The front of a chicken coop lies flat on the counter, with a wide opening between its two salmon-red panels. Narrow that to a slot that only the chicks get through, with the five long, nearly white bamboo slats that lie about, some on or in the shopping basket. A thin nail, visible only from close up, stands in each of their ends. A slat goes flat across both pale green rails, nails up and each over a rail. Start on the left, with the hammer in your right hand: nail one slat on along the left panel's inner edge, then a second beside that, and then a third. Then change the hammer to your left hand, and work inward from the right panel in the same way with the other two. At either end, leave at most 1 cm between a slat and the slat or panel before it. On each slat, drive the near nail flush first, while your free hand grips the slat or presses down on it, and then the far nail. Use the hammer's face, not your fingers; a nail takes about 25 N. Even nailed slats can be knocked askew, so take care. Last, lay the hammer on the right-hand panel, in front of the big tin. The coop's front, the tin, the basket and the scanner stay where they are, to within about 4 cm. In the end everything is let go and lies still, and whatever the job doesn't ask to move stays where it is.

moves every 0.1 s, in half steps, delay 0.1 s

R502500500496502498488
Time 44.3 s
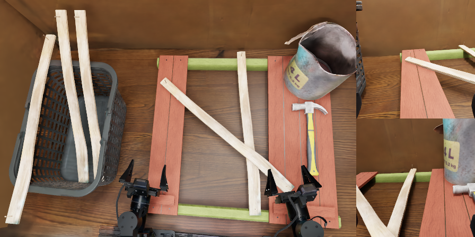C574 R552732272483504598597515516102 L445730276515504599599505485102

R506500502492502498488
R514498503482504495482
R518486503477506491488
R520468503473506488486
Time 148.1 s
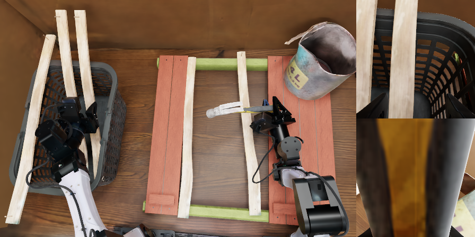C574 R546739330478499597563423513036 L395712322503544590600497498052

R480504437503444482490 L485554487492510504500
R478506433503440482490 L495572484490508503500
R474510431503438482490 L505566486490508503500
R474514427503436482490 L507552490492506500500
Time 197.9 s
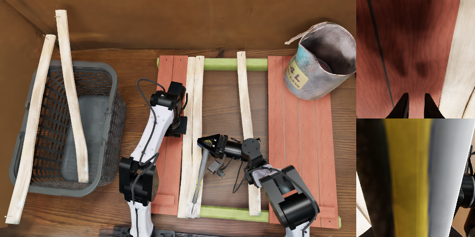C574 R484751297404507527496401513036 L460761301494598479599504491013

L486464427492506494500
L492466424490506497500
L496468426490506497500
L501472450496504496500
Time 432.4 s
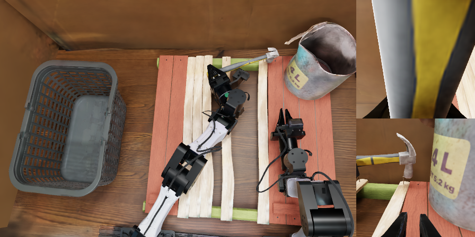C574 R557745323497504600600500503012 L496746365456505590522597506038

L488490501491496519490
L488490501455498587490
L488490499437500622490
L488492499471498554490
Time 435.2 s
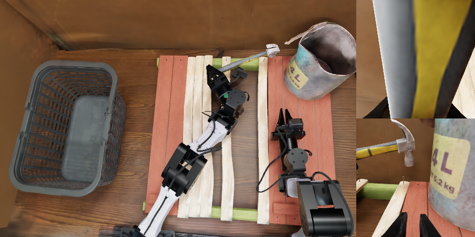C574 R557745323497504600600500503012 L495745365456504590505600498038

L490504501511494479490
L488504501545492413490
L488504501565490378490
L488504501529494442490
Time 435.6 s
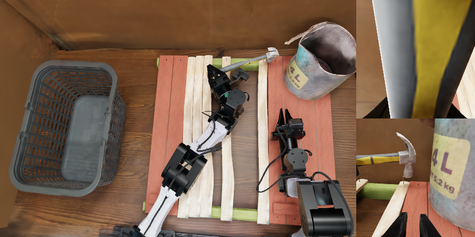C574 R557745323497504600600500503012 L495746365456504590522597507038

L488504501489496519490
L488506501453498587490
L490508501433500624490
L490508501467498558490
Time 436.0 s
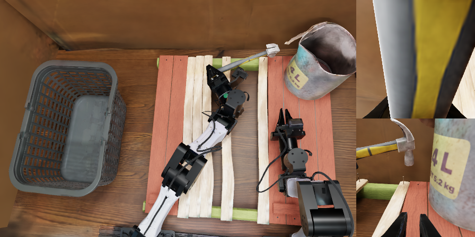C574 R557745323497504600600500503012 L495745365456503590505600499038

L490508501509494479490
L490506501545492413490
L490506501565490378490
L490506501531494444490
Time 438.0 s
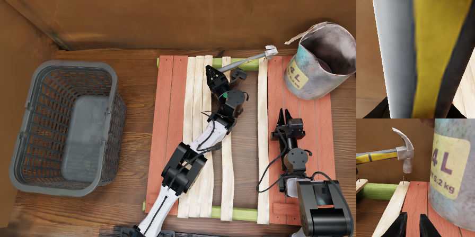C574 R557745323497504600600500503012 L494747365454504589514599503038

hold
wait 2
L498484502505500490490
L494472504511500481490
L494472504527498448490
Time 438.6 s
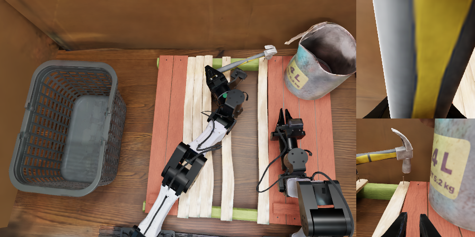C574 R557745323497504600600500503012 L494747365454504589516599504038

L494470504543496421490
L496466504516500473490
L500462504484502535490
L500464504453506593490
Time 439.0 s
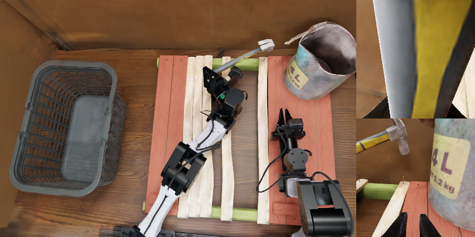C574 R557745323497504600600500503012 L493748365453505588532594511038

L504464502435508624490
L504466502473504556490
L504470502511500481490
L500492498536498430490
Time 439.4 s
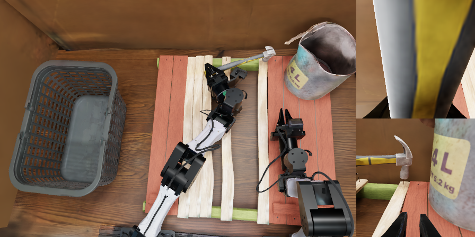C574 R557745323497504600600500503012 L493745366454504589504600498038

L500488498558496392490
L502480500529498450490
L502480500489502523490
L502482498453504589490
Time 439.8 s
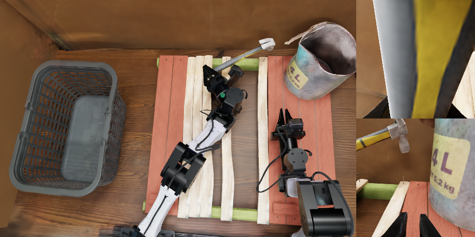C574 R557745323497504600600500503012 L493746366453504588532594512038

L502484500433506624490
L502484500469504558490
L502486500511500481490
L500496498536498428490
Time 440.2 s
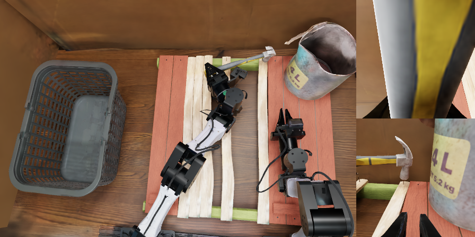C574 R557745323497504600600500503012 L493745366454504589503600497038

L500494498560496390490
L500488498529498448490
L500488498489502523490
L500492498451504591490
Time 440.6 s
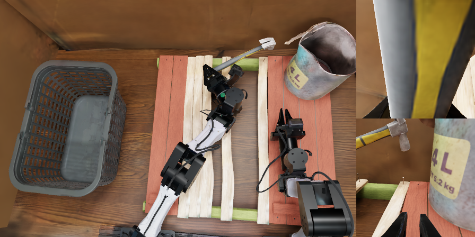C574 R557745323497504600600500503012 L493745366453504588532594513038

L500494498429506626490
L500494498467502558490
L500494498509500481490
L500498498538498428490
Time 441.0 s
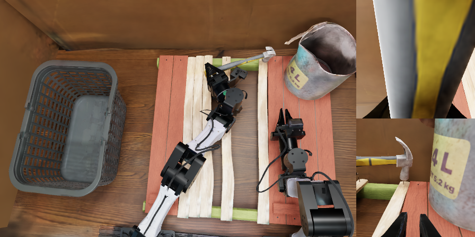C574 R557745323497504600600500503012 L493745366454504589502600497038

L500496498560496388490
L500490498529498448490
L500490498487500523490
L500494498451504591490
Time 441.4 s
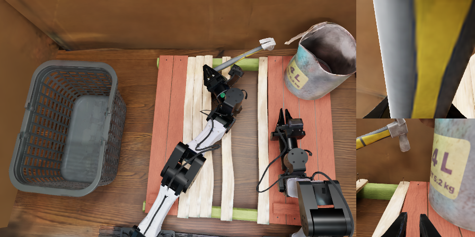C574 R557745323497504600600500503012 L493745366453504588533594513038

L500496498431506626490
L502496498467502560490
L502498498509500481490
L500504498538498426490
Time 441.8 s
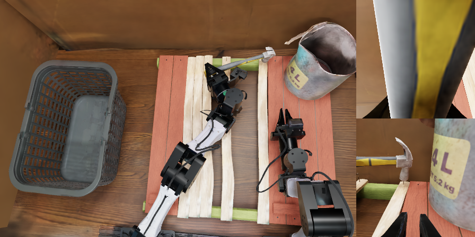C574 R557745323497504600600500503012 L493745366454503589502600497038

L500500498560496388490
L502494498527498448490
L500496498487502523490
L502496500451504589490
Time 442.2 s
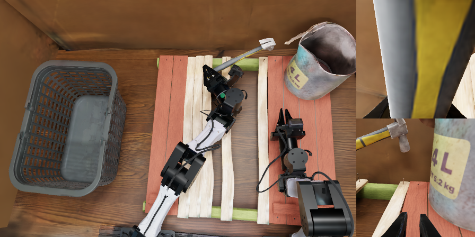C574 R557745323497504600600500503012 L493746366453504588532594513038

L502496500431506626490
L502496500467504558490
L502498500509500481490
L502504498538498426490
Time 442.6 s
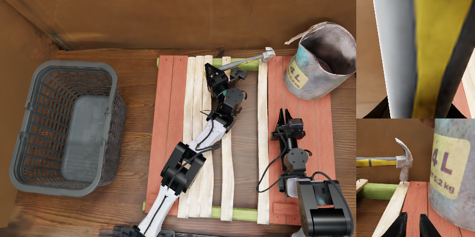C574 R557745323497504600600500503012 L493746366454504589502600497038

L500500498560496388490
L502494498529498448490
L500494498487502523490
L500498498449504591490
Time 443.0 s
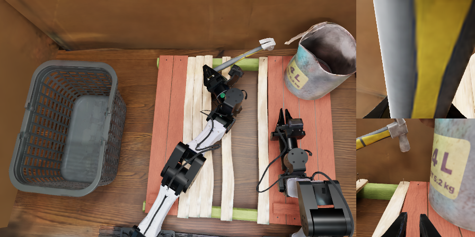C574 R557745323497504600600500503012 L493746366453503588533594514038

L502500498429506626490
L502500500465502560490
L502500500509500481490
L500504498538498426490
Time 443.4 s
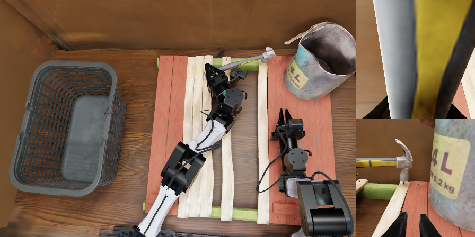C574 R557745323497504600600500503012 L493746366454504589502600497038

L502502498560496388490
L502498498527498448490
L502498498487502523490
L500498500451504591490
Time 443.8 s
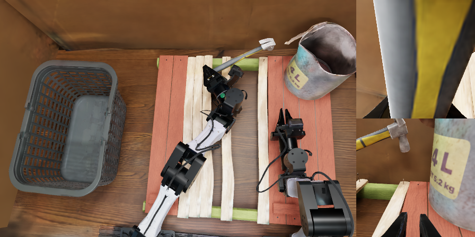C574 R557745323497504600600500503012 L493746366453504588532594513038

L502498500431506626490
L502500500467504560490
L502502500509500481490
L502508498538498424490
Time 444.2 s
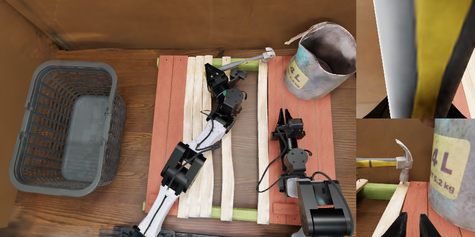C574 R557745323497504600600500503012 L493746366454503589501600497038

L502504498559496386490
L500498498529498448490
L502498498487502523490
L502502498449504591490
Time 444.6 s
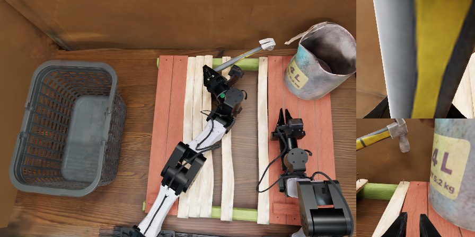C574 R557745323497504600600500503012 L493746366453503588533593514038

L502504498427506628490
L502504500465504560490
L502504500507500484490
L502508498538498426490
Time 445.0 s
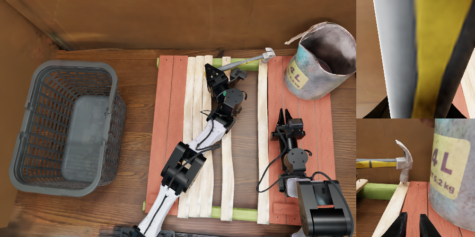C574 R557745323497504600600500503012 L493746366454504589501600497038

L502504498559496386490
L502498498527498448490
L502498498487502523490
L502498498451504591490
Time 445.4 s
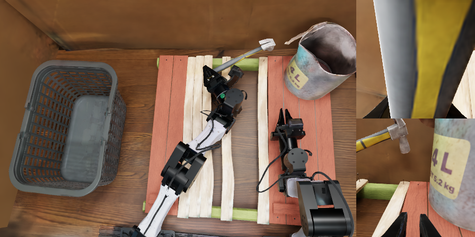C574 R557745323497504600600500503012 L493747366453504588532594513038

L502500500431506626490
L502502500467504560490
L502502500509500481490
L500508498516500467490
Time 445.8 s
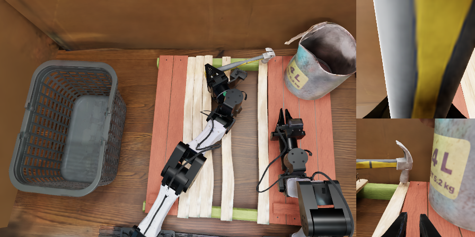C574 R557745323497504600600500503012 L493746366454503589501600497038

L500504498514500471490
L502502498507500484490
L502504498502500492490
hold
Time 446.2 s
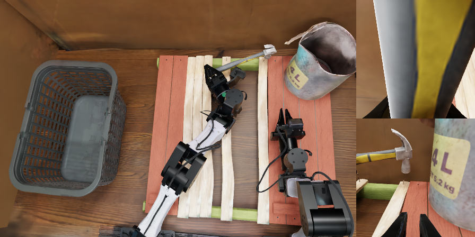C574 R557745323497504600600500503012 L493747366454504589514599503038

hold
hold
hold
hold
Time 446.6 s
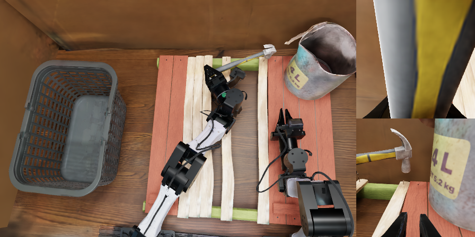C574 R557745323497504600600500503012 L493747366454504588515599503038

L502496498
hold
L500496500
L502494500
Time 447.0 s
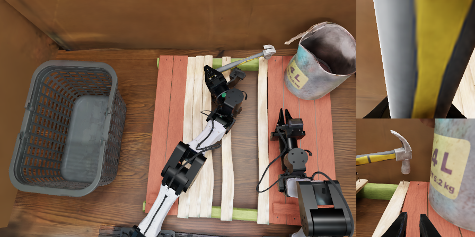C574 R557745323497504600600500503012 L493748366454505588514599502038

L502492500
L500492500
L500490500508500492490
L500490498511500481490
L500488498529498450490
L502486500545496421490
L502482500518498473490
